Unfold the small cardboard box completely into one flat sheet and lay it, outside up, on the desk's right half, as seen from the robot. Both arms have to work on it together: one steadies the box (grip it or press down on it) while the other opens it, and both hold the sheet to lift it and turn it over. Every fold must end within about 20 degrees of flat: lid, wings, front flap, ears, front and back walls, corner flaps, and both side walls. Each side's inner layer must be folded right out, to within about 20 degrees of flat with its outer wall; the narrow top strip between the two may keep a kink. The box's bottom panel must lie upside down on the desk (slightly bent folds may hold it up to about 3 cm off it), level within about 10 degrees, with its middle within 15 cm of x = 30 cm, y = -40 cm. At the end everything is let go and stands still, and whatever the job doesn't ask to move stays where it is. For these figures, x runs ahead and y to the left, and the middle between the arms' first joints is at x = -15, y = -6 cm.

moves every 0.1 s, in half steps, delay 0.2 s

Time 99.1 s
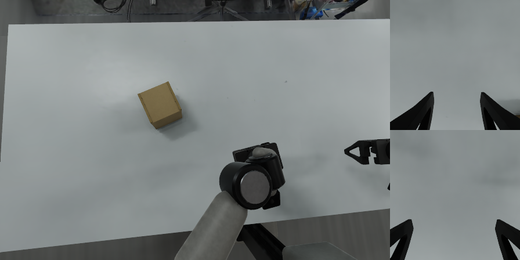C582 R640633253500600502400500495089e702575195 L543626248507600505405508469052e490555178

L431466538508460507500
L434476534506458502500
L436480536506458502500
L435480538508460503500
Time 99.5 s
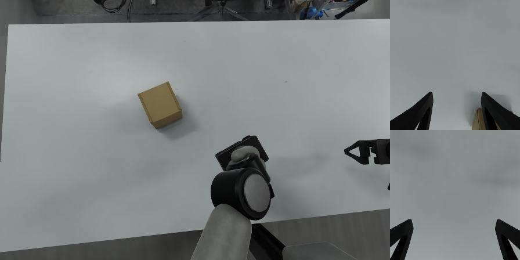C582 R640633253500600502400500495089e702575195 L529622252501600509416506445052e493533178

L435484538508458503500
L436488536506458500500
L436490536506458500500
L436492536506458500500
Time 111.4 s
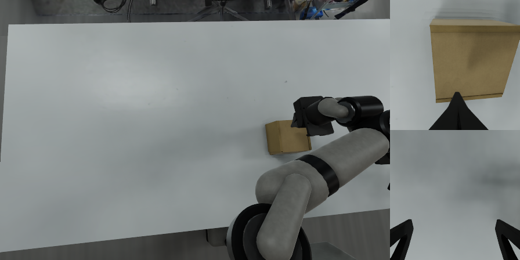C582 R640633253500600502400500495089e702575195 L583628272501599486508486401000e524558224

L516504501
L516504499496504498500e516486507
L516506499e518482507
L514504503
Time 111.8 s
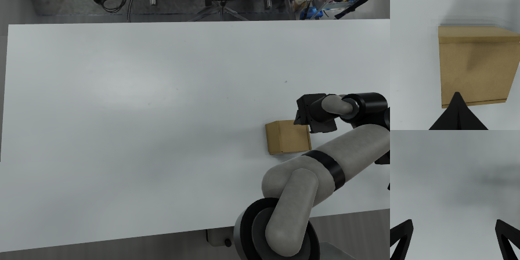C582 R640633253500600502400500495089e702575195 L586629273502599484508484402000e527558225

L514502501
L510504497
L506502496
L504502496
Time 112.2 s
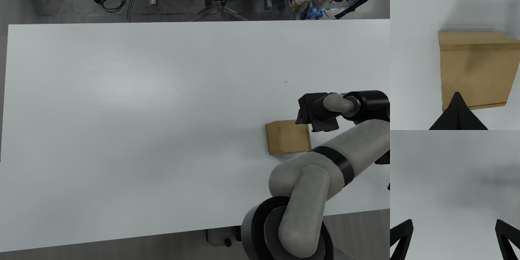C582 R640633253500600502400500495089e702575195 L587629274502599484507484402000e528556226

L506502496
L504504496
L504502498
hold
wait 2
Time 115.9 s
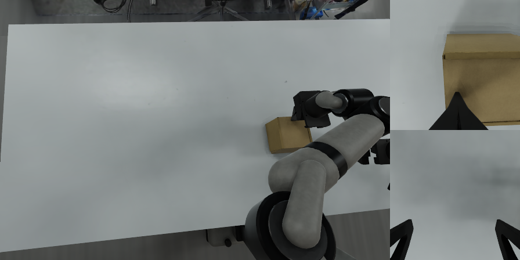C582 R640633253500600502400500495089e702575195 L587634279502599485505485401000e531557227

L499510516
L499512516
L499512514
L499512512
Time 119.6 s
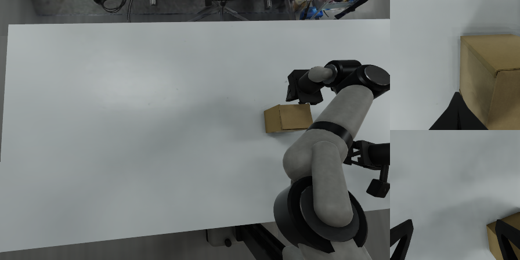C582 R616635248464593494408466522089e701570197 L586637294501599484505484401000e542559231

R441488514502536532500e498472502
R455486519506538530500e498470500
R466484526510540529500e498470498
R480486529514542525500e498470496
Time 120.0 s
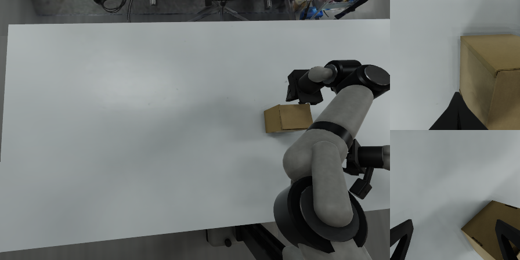C582 R603633250443582506428446544089e701566197 L586637294501599484505484401000e542559231

R492484530517542521500e496470496
R504480526521540519500e496468494
R518476525525538516500e499468492
R529474522527536512500e499470490
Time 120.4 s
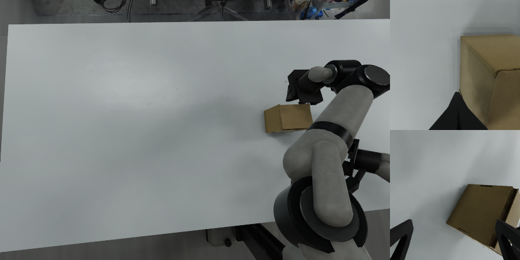C582 R600631255436569532454431556089e700560196 L586637294501599484505484401000e542559231

R535472516528534508500e499472490
R537470510528530506500e497474490
R540468507528526504500e499476490
R542468503528522500500e499478488
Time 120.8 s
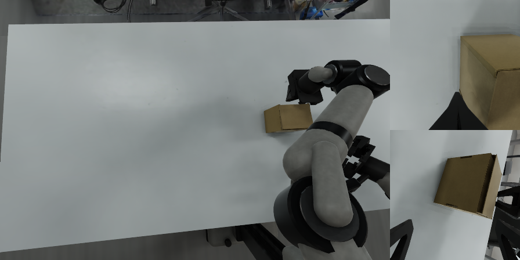C582 R607627257442557559473419552089e700555194 L586637294501599484505484401000e542559231

R538468498524520500500e499480488
R532470494522516499500e499482490
R526472496518512499500e499486492
R520480495514508499500e498490494
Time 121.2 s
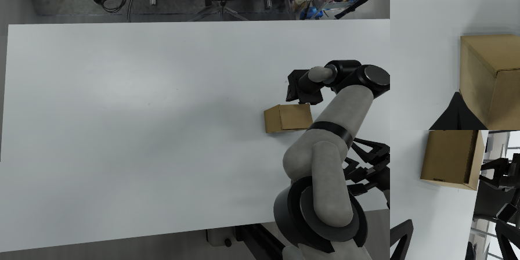C582 R615622257452546575480411541089e699552193 L586637294501599484505484401000e542559231

R512486499510506499500e500494496
R504494498e500498498
R500496500
R498496500
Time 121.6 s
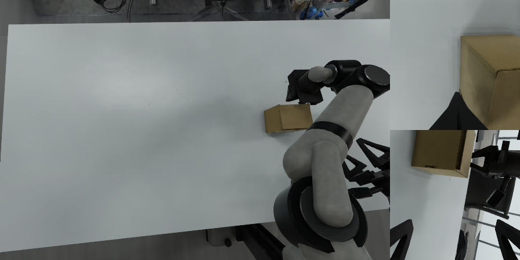C582 R618620257456541580480409536089e699550192 L586637294501599484505484401000e542559231

R498496500
R498496498
hold
hold
hold
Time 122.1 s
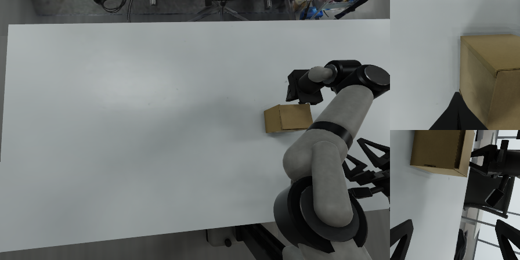C582 R617620256456541580481409536089e699550192 L586637294501599484505484401000e542559231

hold
R488500503500502500460 L500496498
R476502504500504500460 L498494498496500500500
R464504502500504502466 L498492498494500500500
R464508502500504502486 L498492500494500500500
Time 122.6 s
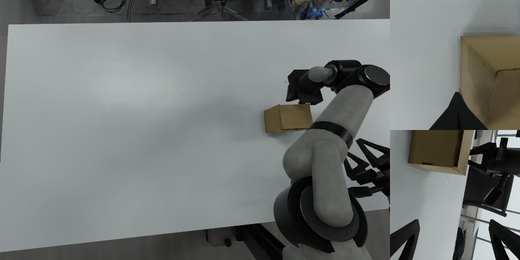C582 R616618258458539582481408534054e698553194 L586637293501598482505482402000e542559231

R466510500498504502500 L500490500496500500500
R466508502498504502500 L502488502496500500500e516478503
R468508504500506502500 L500488502496500500500e518476503
R474508502 L500488504
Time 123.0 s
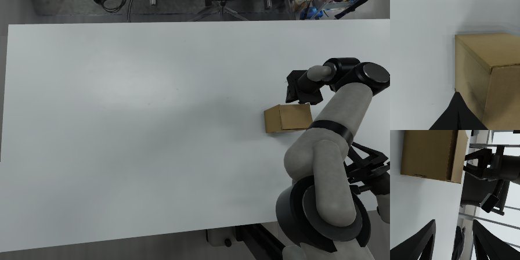C582 R610619258461538584483408534040e696560199 L586636293502597477506477403000e543558232

R474510502498504500500 L502492502498502500500
R477510509500506498500e485552513 L500496496496502500500
R467510508500504500500e481560513 L500496494494502500500
R470516506498506502500 L502494494494500500500e514484501
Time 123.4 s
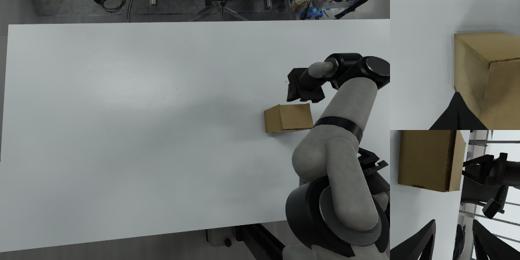C582 R605619259464537586485407533040e693568204 L585635293502597476505476403000e545555232

R468512506498506502500 L502494494494500502500e516482501
R469510510500506502500 L502492498
R471508508500504502500 L502492498498502500500
R477510509500504500500 L500494496496502500500
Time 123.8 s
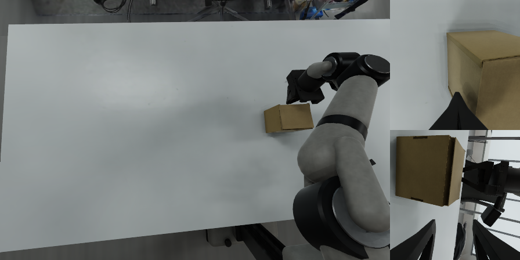C582 R599620260467536587487407534040e688577207 L586635292501596472505472404000e547554232

R481508509500504500500e478536507 L500496498
R479510509500504500500e478538505 L500496502e512484499
R482514507498506500500 L502496502e514482499
R484512507 L502494504
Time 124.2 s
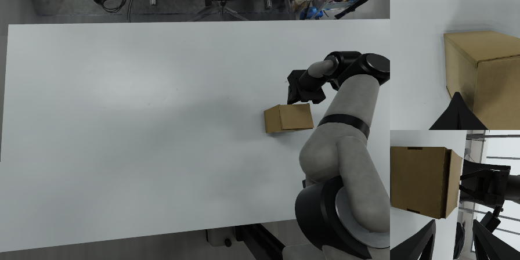C582 R595621262469535588489406533040e684583210 L586635290502595468505468405000e548553232

R484506507500504500500 L502494504
R488508507 L500498504
R488508507 L500498504
R490508505500502500500
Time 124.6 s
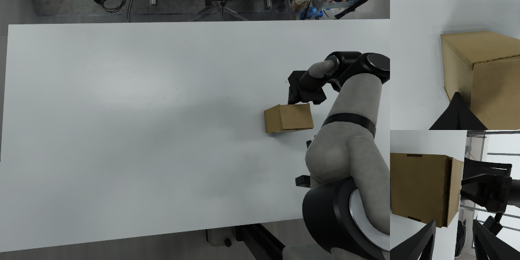C582 R592622263471535589489406533040e680587211 L586635290501595469504469405000e549552232

R491508507e486520499
R489508507500504500500 Le512486499
R492508505 Le512486499
R492510505
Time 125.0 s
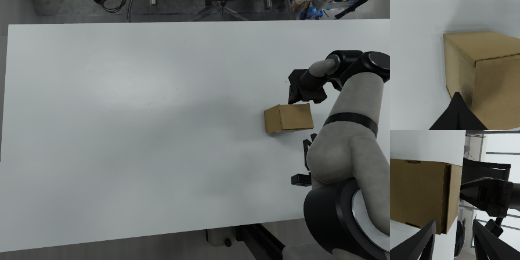C582 R590622263472534590490406532040e678590212 L586635291502595469505469405000e549551232

R492508505498504500500 L504498500
R492508505
R490508505
R492510505
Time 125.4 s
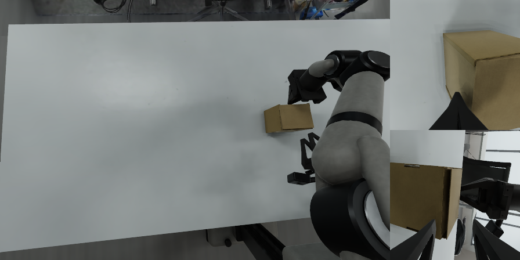C582 R588623264474533590491406532040e675592213 L586634291501595469505469405000e550550232

R494510506498504500500
R494508506
R496508504 Le510490499
R500506504 Le510492499
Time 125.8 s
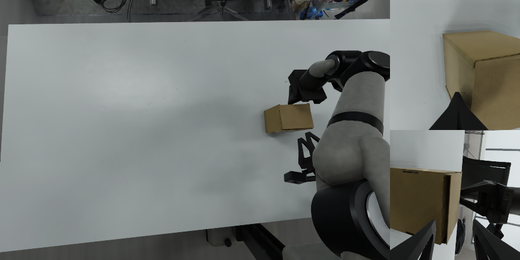C582 R586623264474533591492406532040e673593214 L586634291501595469504469405000e551550232

R502508504 L500496504
R502508504 L500498504
R502506504 L498502498
R500504502
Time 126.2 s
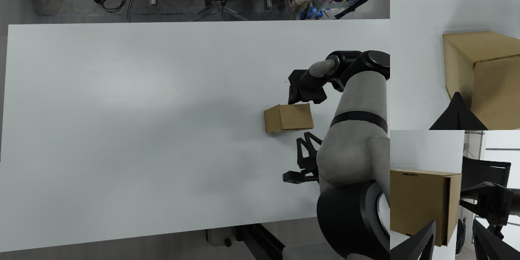C582 R586624265475533591492406532040e672593214 L586634291501595469504469405000e552549232

hold
hold
hold
hold
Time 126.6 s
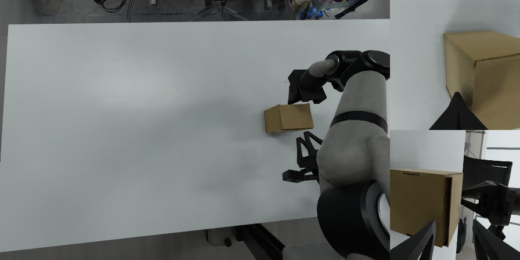C582 R586624265475534591492406533040e672593214 L586634291501595469504469405000e552549232

R499500510
R501500522
R500498528
R500500526
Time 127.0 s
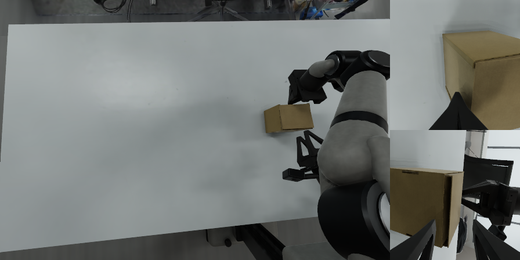C582 R587624267476534591492406533040e672593214 L586634291501595469504469405000e552549232

R501500522
R501496518
R501496516
R501496518
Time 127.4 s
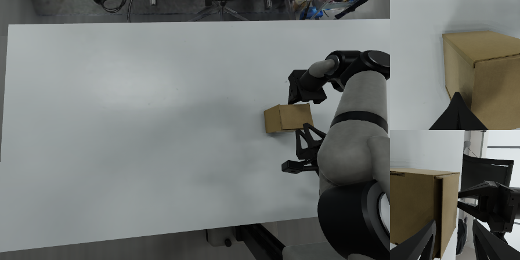C582 R586624271476535591492406534040e672593215 L586634291501595469504469405000e552549232

R501494520
R501494522
R501486520
R501480516
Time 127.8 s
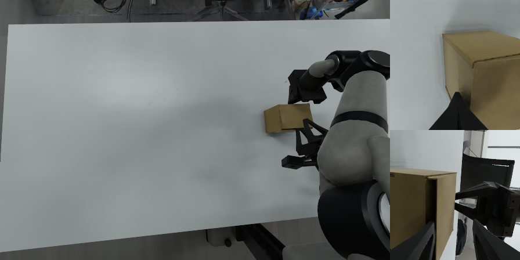C582 R586623275476535591492406534040e672592216 L586634291501595469504469405000e552549232

R499472512
R499466514e502488506
R499462518e503486508
R501464520
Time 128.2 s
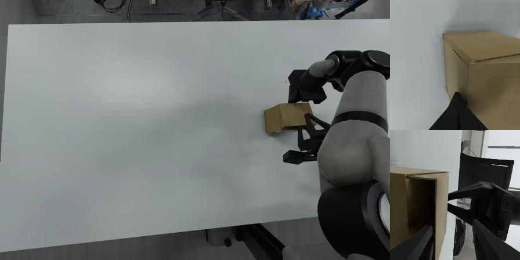C582 R586619278476535590491407534040e672590217 L586634291501595469504469405000e552549232

R501470520
R501470522
R499482514
R500490504
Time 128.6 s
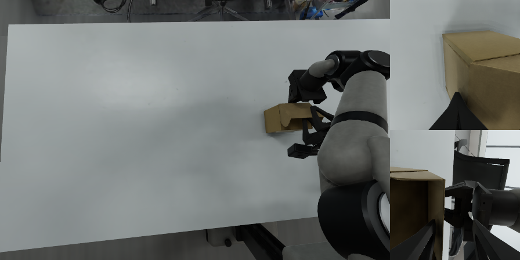C582 R586614282476535591492406534040e672587219 L586634291501595469504469405000e552549232

hold
hold
R500498500 L499494510502500500500
R500496502 L499488522504500500500
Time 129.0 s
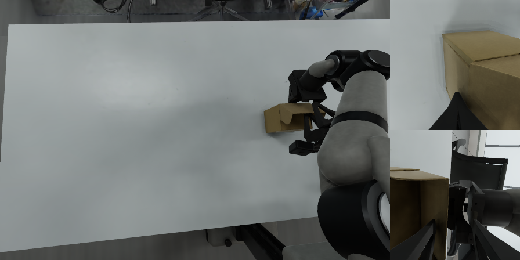C582 R586613283476534591492406533040e672587220 L586634291501595469504469405000e552549232

R500496504 L498484528506500500500
R500494504 L498482528
R500494504 L501486518504500500500
R499494508 L499484512
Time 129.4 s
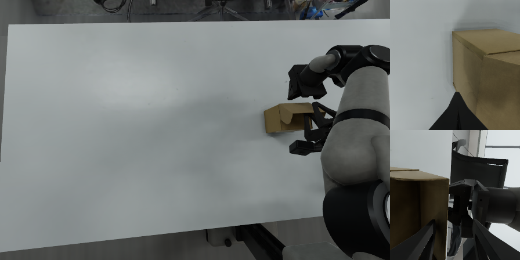C582 R586613283476535591492406534040e673586220 L585632296501596473505473404000e554548232

R499492510 L497480514504500500500
R499492512 L495474518506500500500
R499492512 L495472518
R499492510 L495480514504500500500
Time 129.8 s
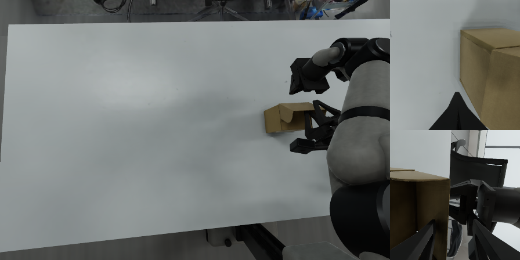C582 R586612285476535591492406534040e673586220 L585629298501597476505476403000e555547232

R499494512 L491480511504500500500
R499496514 L491476509504500500500e500480496
R501496518 L491470509504500500500e500476494
R501496516 L489468513506500500500
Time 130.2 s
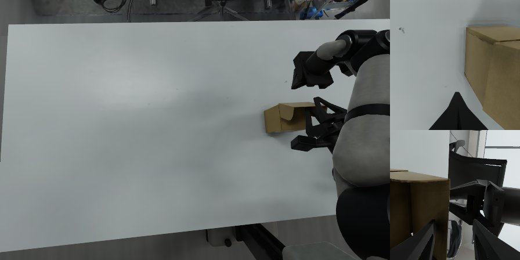C582 R586611287475535591492406534040e673585220 L585625301502598478504478403000e556545232

R501498512 L491478509
R500502496496496496461 L488478507504500500500
R501508482490492495461 L492474505506500500500
R504510474488490493476e521484491 L492470505506500500500
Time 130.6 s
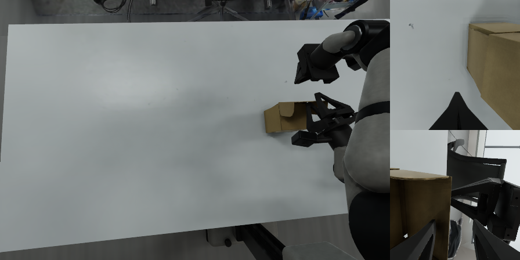C582 R586610289475536590491407535025e673584221 L583620303501598481504481402000e555541231

R504514470486490493500 L490470505506498500500
R503510478490492495500 L488478505
R503510480490492495500 L488478503504498502500
R503518478488490493500 L488474501506498500500
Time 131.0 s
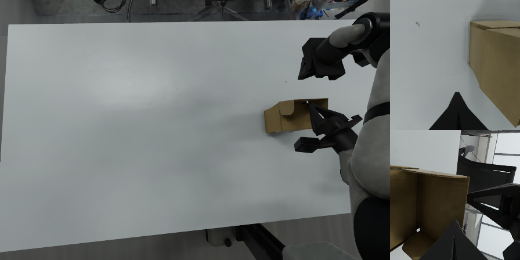C582 R586612284471544585486410541000e676581220 L582615304501599485503485401000e553538230

R504520474488490493500 L488468501506498500500
R506520474486490493500 L484468503506498502500
R503514480490492495500 L486478501
R505512488492494495500 L495484490502498500500
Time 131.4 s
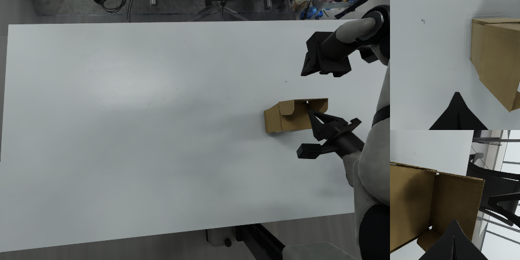C582 R587615280468552579479415548000e679578218 L581609305501599489503489401000e551535228

R503518488492492495500 L501486480502496498500
R503518486490492495500 L502484476
R505518488490494495500e508476501 L500482476504498498500
R505516490492494495500e506474502 L500482476
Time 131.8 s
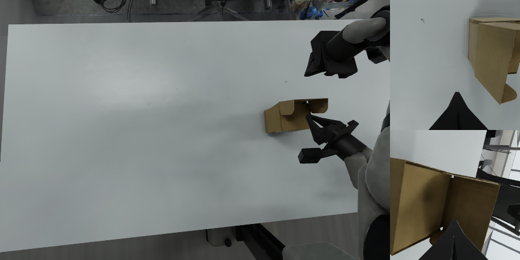C582 R587619277465558574474418552000e681576217 L582606301502599490503490401000e548532227

R503512492494492496500 L498482476e485474483
R506514494494494496500 L495486482502496500500
R508518497494496496500 L499490480
R508520499492494495500 L502492476502498498500
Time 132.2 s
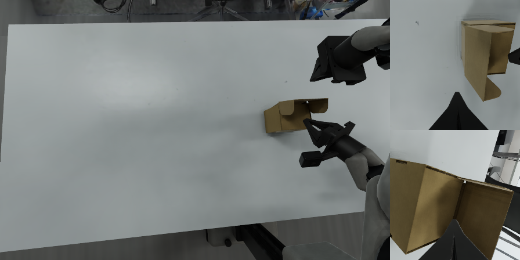C582 R587621275463562569470422555000e682573217 L583604297503600492503492400000e545528224

R508522499492494495500 L502494470502498498500
R510520501492496495500 L500494472
R508522499490494495500e502480504 L498492472504496500500
R508520501492494495500e502476504 L500492472
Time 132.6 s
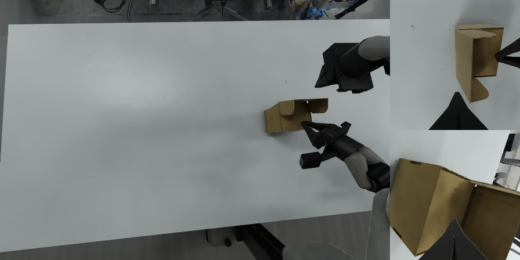C582 R587625274461567563466426558000e684571217 L584602292504600493502493400000e542525221

R510512505496496496500 L499494478
R504512500 L499504480502498498500
R504512500 L500514476
R504512502 L498518474502498498500
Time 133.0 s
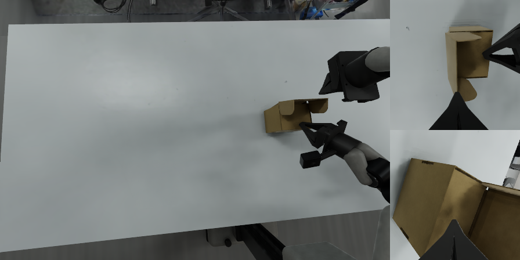C582 R588627274461571559463429560000e684569217 L586601287505600496503496400000e539523219

R500512500 L498518474
R500512500 L500518472
R500512498 L500520472500496500500
R498508498e494494506 L499516482
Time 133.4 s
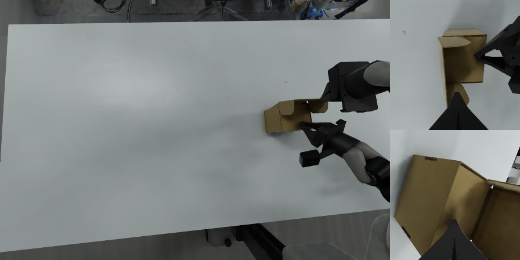C582 R589629275462571559462430561000e684568217 L587604283506600498502498400000e536523218

R498506498e493490508 L495522490500498498500
R498508494 L494528496
R496504496 L496536494500498498500
R498506496 L498536494
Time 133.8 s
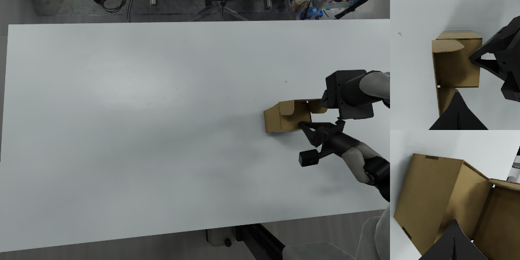C582 R589629275462571559463429560000e683568218 L587607281508600500503499400000e535524218

R498506496 L501536492500500498500
R500506496 L501536492e485528509
R500504496 L501528492
R500504496 L495516508
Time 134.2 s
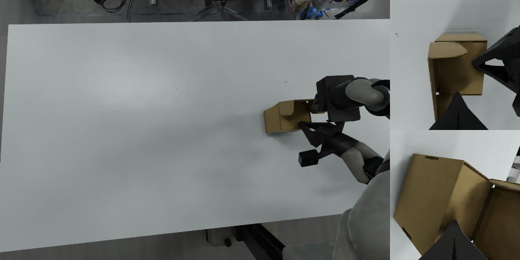C582 R589629275461570560462429560000e683568218 L587614280509600500503500400000e534528219

L492504526
L494500534
Re496490506 L502504524498500502500
Re494490506 L505506522
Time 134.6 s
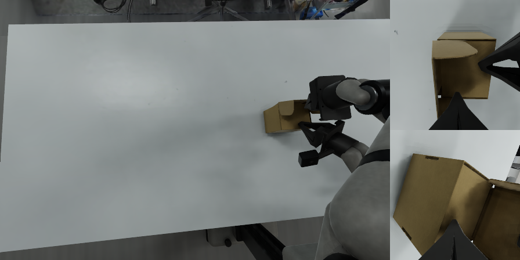C582 R589629275461570560463429559000e683567218 L585616285508600502505501400000e534530221

L503504514
L503504516
L503506520500502496500
L504508526500502494500
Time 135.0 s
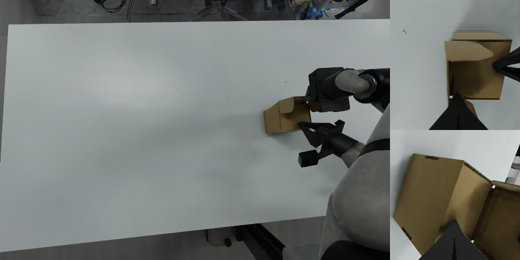C582 R589629275461570560462429559000e683566218 L586616289507600501505501400000e536532223

L502510526500500494500
L500510526502500494500
L504510524502500494500
L502512526502500494500
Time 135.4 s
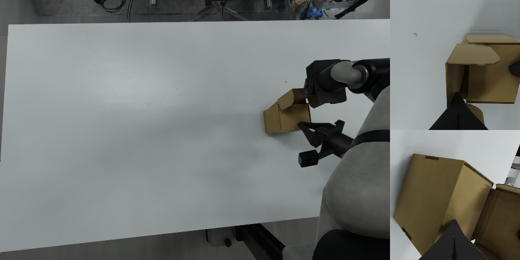C582 R589629275461570560463429559000e683566218 L586617295511599503505503400000e537534224

L502510526502500494500
Re494490506 L502514524502502494500
Re494490506 L502516524502502494500
L502520524502500494500
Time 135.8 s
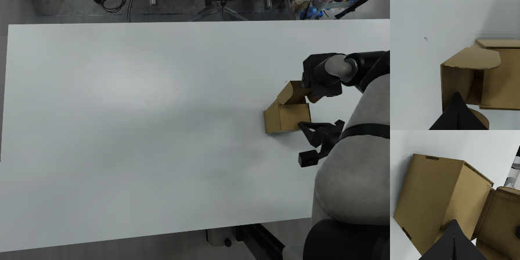C582 R589629275461570560463429559000e683566218 L586619300515599506505505400000e538538226

L502520524502500494500
L504518524504500494500
L502518526504500494500
L502516524504502494500
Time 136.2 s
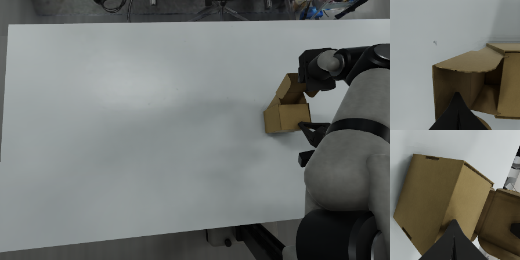C582 R589629275461570560462429559000e682565219 L586622305519598508505507400000e539541227

L503522522504502494500
L503524520504500494500
L503526518502500494500
L503526518502500494500e499534508
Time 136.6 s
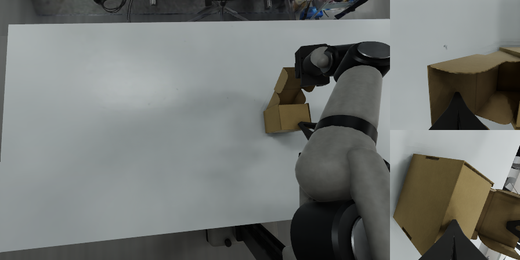C582 R589629275461570560462429559000e682565219 L587625310523597511505510401000e540545229

L503526520504500494500e500534506
L503530516502502494500
Re494490506 L501528514502502496500
Re494490506 L503528512502500494500
